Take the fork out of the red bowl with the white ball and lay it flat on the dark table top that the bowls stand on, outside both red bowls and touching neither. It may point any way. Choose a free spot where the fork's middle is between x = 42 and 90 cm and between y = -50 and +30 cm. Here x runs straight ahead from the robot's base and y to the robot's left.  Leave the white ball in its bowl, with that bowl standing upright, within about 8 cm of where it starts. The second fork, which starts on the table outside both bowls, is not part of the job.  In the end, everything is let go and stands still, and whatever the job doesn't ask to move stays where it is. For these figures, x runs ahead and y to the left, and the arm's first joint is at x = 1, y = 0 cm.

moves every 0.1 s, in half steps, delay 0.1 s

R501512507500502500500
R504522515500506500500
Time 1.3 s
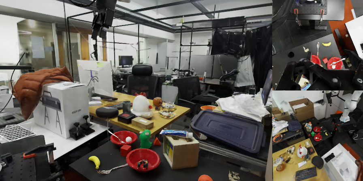C512 R460484414473596487444496583088e387417346

R510554539500514500494
R514584560500520500494
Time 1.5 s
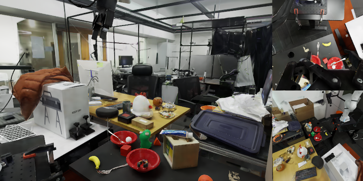C512 R460486415473596487445496583087e388417347

R513620586499528502488
R515644602498534504493
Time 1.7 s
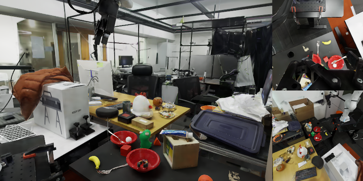C512 R462491419473596489449496586081e390417349

R516658611498538506488
R519660614498540506494
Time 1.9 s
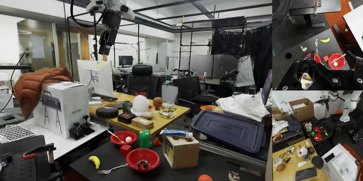C512 R463502426472596490456496590074e394418353

R520658615498540504488
R520656615498540504493
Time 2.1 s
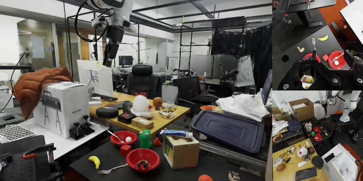C512 R465514434471595492464497593067e401420359

R522652616498540504488
R523648619498540504493
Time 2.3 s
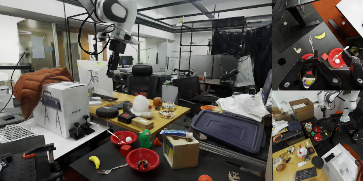C512 R466527441470595494473497596061e407423364

R528646623498542504488
R529648625500542504494
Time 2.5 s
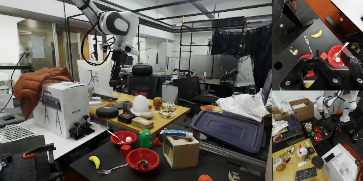C512 R468538449469595496482498598054e413427370

R531650626500542504488
R531652626500542504493
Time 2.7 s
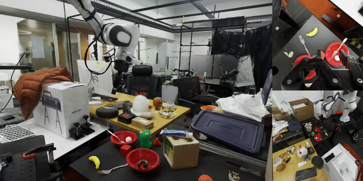C512 R469550456468595499492498600048e418432377

R530654624498542504486
R528658623498544504491
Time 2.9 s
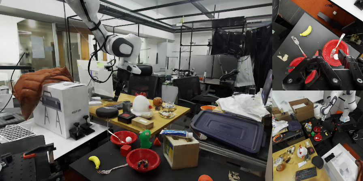C512 R471561464468595502502498600042e424439383

R525658615498544504487
R524660608498542504494
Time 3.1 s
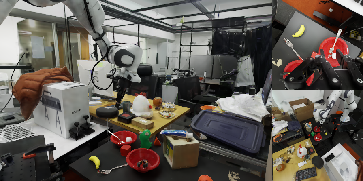C512 R472573472468594505512499599033e428447390

R518652590499534502495
R516646579499526502500
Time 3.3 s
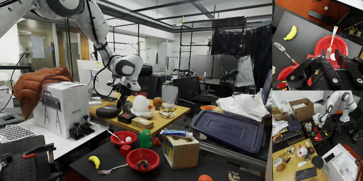C512 R473585478467594507521500598028e432456395

R511626561500520500500
R507606549502516501500
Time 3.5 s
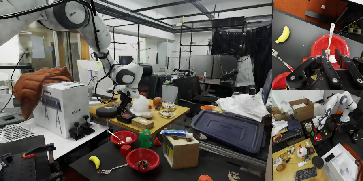C512 R473596482467594508526501596028e434465399

R507574535502514501500
R509550525500512500500
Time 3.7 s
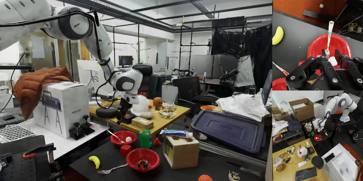C512 R472604485467594509529501596028e435471402

R508522521500508500500
R510506517501506498500
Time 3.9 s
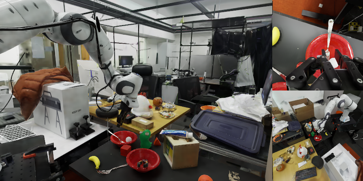C512 R472609486467594510531501595028e436475403

R507498514
R506498511
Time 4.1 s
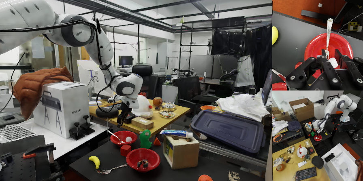C512 R473609486467594510531501595028e436476403

R504498510
R503500508
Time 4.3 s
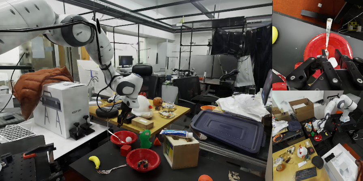C512 R473609487467594511531500595028e436476403

R503500508
R502502505
